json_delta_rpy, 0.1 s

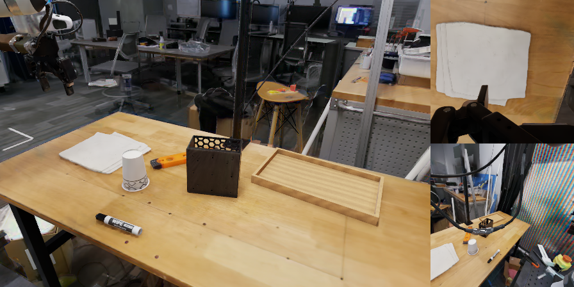R 555 396 211, 13 1 -99, -11 99 0, 87. Camera 64 -370 466, 79 41 -46, 47 -88 2

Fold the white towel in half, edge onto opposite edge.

{"arm": {"position": {"x": 1.9, "y": 1.8, "z": -1.3}, "rotation": {"roll": 0.2, "pitch": -0.2, "yaw": 0.0}, "grip": 1.00}}
